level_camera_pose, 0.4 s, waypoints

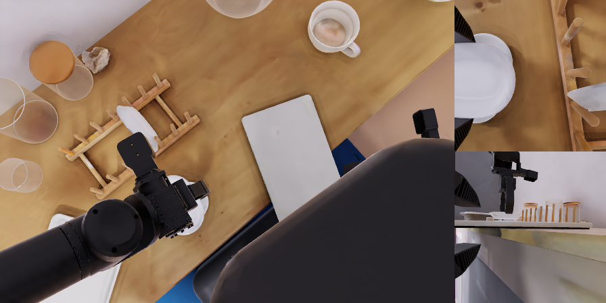R 262 882 94, -100 0 -4, 0 100 0, 44. L -97 847 19, 1 100 0, 86 -1 50, 85. Camera 887, 0 99 15, 100 0 0
R565721273400500496500600500044 L476712255501600500586499550085

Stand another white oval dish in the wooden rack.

R565721273400500496500600500043 L475713255500600501594500535094
